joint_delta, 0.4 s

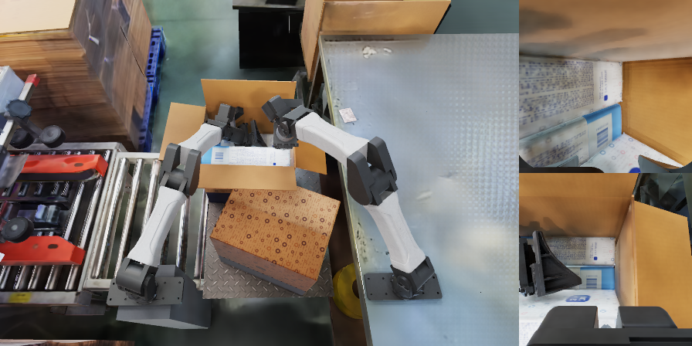R joints 37 142 122 -46 18 36, 452 -48 333, 49 -3 -87, -5 -100 0, 0. L joints -19 174 142 -26 42 -35, 515 32 214, 16 -76 -63, -3 -65 76, 74. Camera -122 46 1212, 48 -1 -88, -2 -100 0

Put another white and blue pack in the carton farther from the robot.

L497499486494505492501
